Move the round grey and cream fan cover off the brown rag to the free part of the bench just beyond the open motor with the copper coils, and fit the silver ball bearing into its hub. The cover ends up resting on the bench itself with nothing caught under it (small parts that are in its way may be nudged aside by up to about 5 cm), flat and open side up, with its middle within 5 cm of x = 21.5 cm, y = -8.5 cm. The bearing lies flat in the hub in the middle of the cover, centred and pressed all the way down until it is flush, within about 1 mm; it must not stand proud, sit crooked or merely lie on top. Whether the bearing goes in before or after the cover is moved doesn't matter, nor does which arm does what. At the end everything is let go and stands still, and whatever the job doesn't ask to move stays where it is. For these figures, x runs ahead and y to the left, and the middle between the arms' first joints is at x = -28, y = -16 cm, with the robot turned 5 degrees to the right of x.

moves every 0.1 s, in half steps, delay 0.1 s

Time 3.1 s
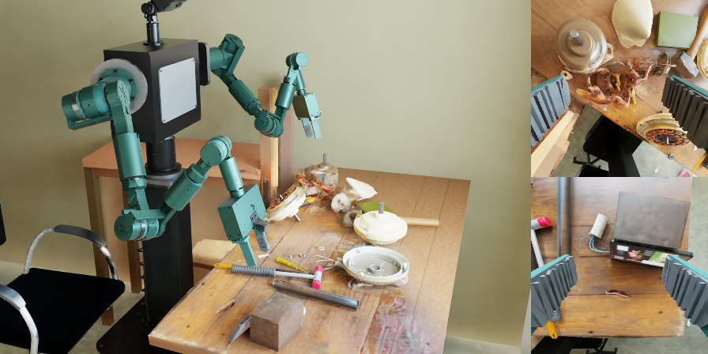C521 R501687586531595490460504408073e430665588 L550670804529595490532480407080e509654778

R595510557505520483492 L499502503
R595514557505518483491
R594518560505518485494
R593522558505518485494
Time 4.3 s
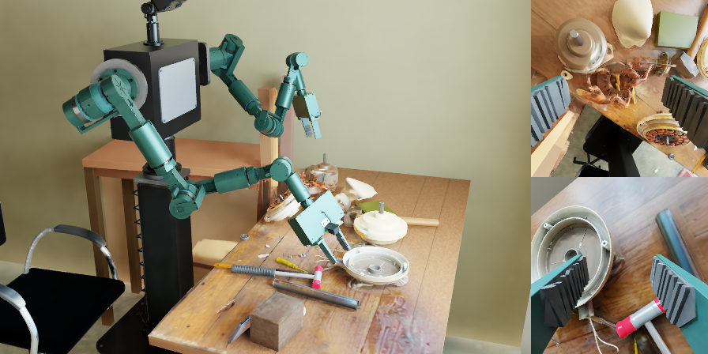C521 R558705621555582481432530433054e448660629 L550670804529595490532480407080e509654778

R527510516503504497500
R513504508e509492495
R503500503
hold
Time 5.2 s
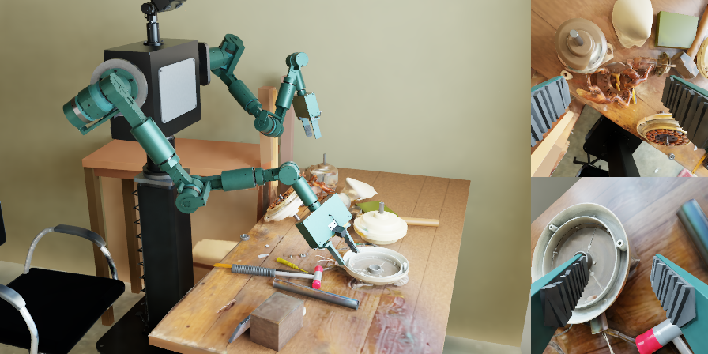C521 R563709624556581481431532435054e451656630 L550670804529595490532480407080e509654778

R507514495
R511522494
R512524493
R513522495497500499500
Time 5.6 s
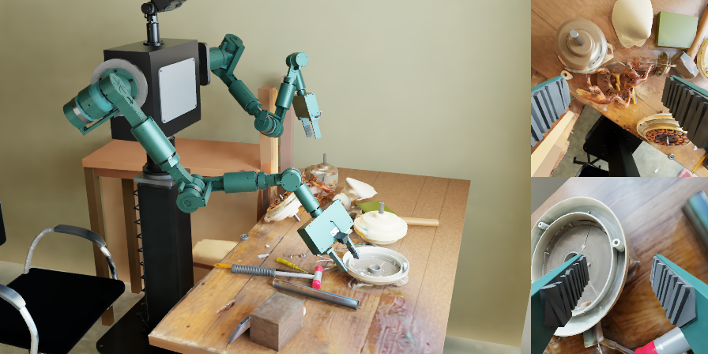C521 R565714623556581481431532435054e452656630 L550670804529595490532480407080e509654778

R508512497
R509512497
R515518495
R515520495
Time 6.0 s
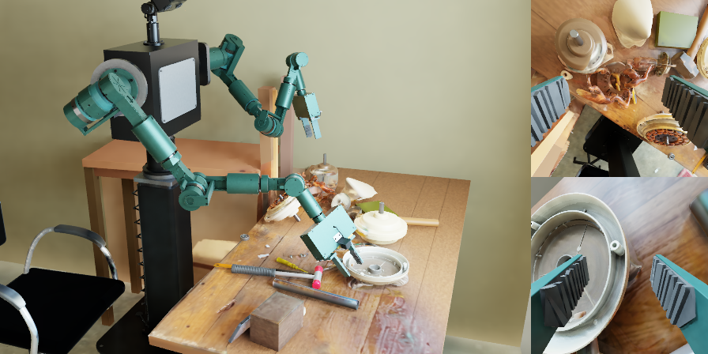C521 R567717622556580480432532435054e454654629 L550670804529595490532480407080e509654778

R514518493
R515516495
R513514495
R509508497
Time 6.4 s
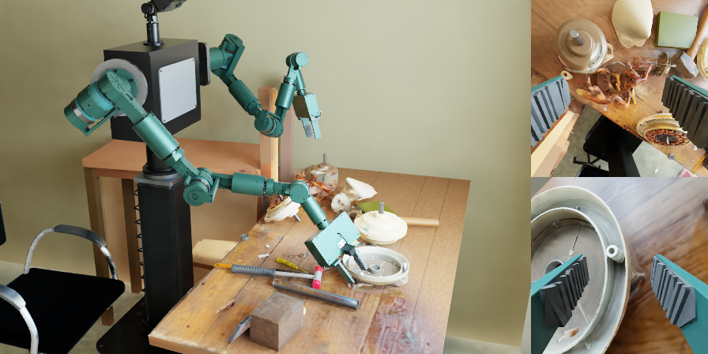C521 R570722621556580480431532435054e458650629 L550670804529595490532480407080e509654778

R506504498
R504502499
R502500499500500500460
R500500500500500500460
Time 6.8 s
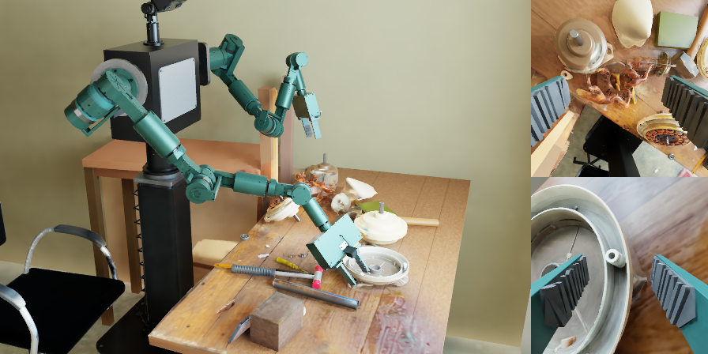C521 R571723621556580480431532435050e459648628 L550670804529595490532480407080e509654778

R500500500500502500460
R500500500500500500468
R500500500500500500476
R500500500501500502477
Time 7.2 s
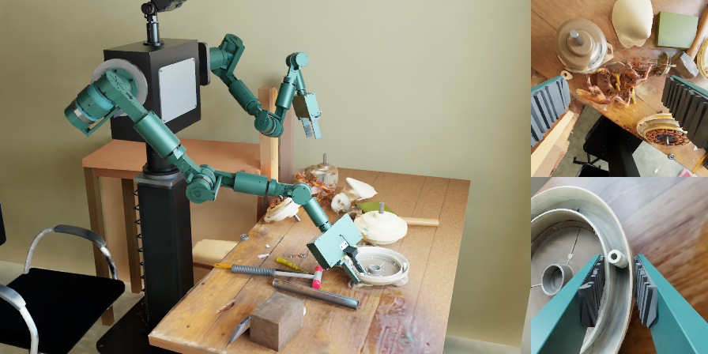C521 R571723621557580480431532435025e459648628 L550670804529595490532480407080e509654778

R501500502502500499477
R500488500
R500476500
R494460506e492508495
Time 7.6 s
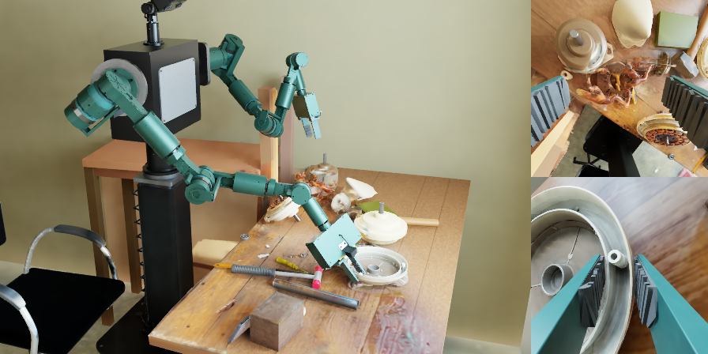C521 R570722620556581480431532435025e459649628 L550670804529595490532480407080e509654778

R488448513
R493470509
R499494503
hold
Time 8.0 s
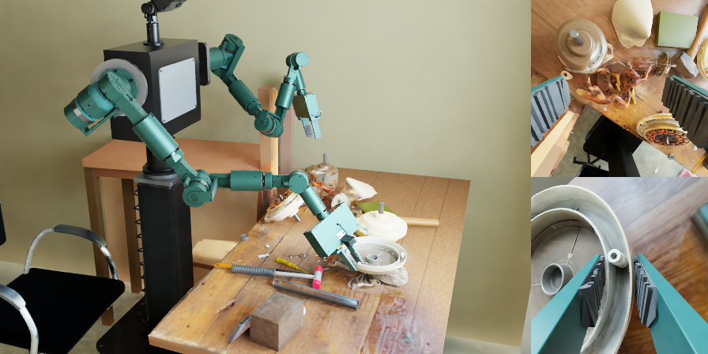C521 R569714622556580480431532435025e456652628 L550670804529595490532480407080e509654778

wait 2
R485498518500496500490
R472498535500492500490
R451502558501486502490
R434502577501480502490
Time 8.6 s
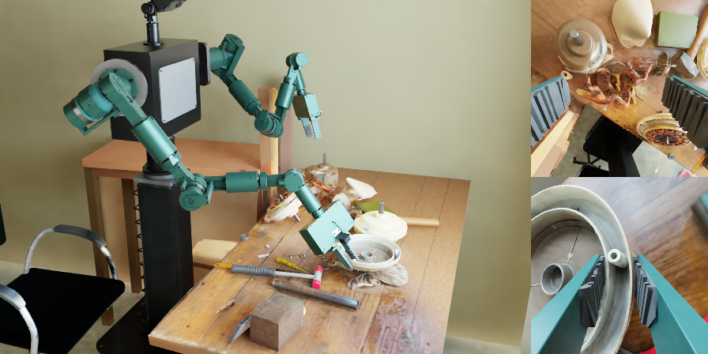C521 R564714627557580482434532432025e452656629 L550670804529595490532480407080e509654778

R428504583500478500490
R429504581500480500490
R434506581501480502490
R437506584502480499490
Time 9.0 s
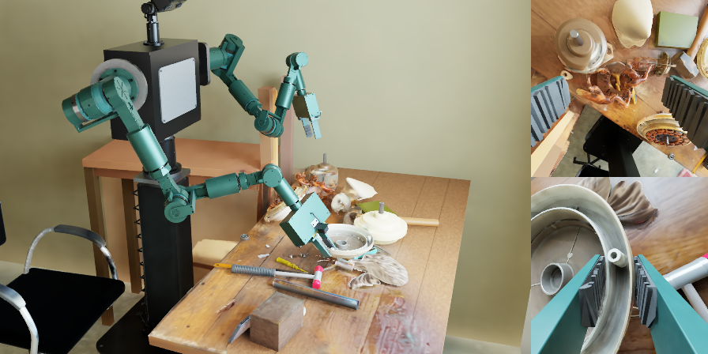C521 R550714644559581491446531422025e439665632 L550670804529595490532480407080e509654778

R451510588502484499490
R460516591501486502490e482506515
R477516589500490500490e496498518
R489520587500492500490
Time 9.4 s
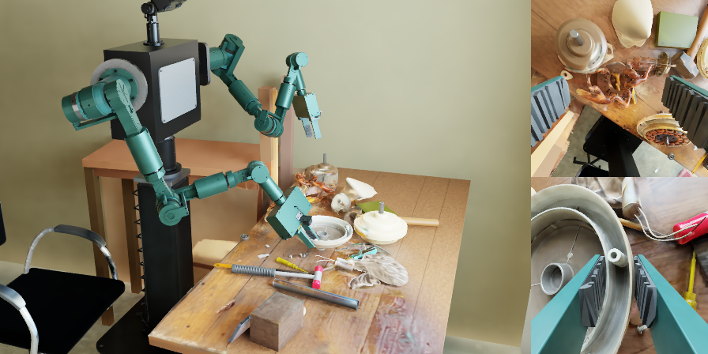C521 R540716663559581499455532417024e433668637 L550670804529595490532480407080e509654778

R498522588500494500490
R503524586500494500490
R505520573e525478521
R506514557e529478509
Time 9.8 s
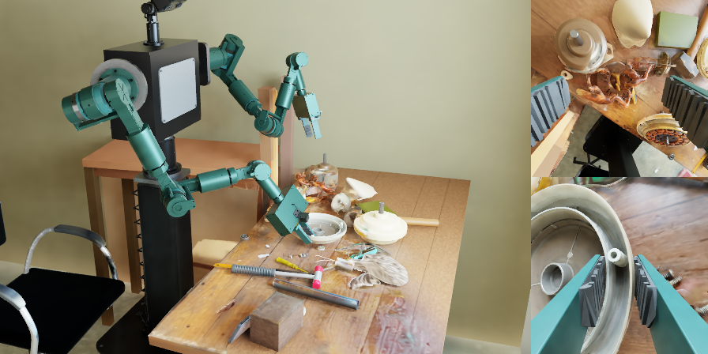C521 R539722681559581502459532415024e434665645 L550670804529595490532480407080e509654778

R507508536
R504504524499498498490
R500502513
R499500504e507498491
